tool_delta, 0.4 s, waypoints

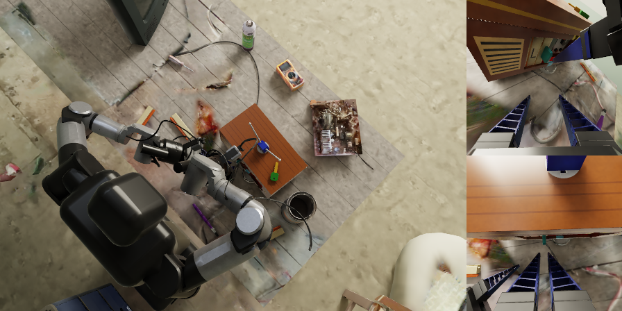R -13 1343 268, 43 84 32, 60 0 -80, 17. L -87 1390 277, 87 48 -15, 7 -40 -91, 61. Camera 1451, -1 97 22, 100 1 0

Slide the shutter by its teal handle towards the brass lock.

R506501535501487500499 L500500500500500500499
